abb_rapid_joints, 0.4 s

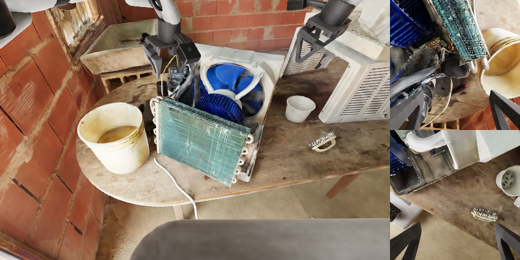R joints -75 45 -46 -89 7 80 -75, 576 -240 381, 20 13 -97, 66 -75 4, 80. L joints -91 31 -74 -66 -2 -29 -86, 560 139 345, 2 12 -99, -58 81 9, 71. Torso joints 665. Base. Camera 60 59 612, 70 2 -71, 0 -100 -2
T_ROB_R: MoveAbsJ [-74.7,44.6,-46.0,-89.0,7.5,79.6,-74.9], vmax, fine, tool0;
T_ROB_R: g_MoveTo 80.5;
T_ROB_L: MoveAbsJ [-90.9,31.4,-73.9,-65.5,-1.6,-29.4,-86.0], vmax, fine, tool0;
T_ROB_L: g_MoveTo 71.4;
Set_torso [664.6];
Set_base [0.0,0.0,0.0];

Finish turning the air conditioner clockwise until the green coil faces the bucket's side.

T_ROB_R: g_MoveTo 81.2;
T_ROB_L: g_MoveTo 72.3;
Set_base [1.1,-20.0,1.8];
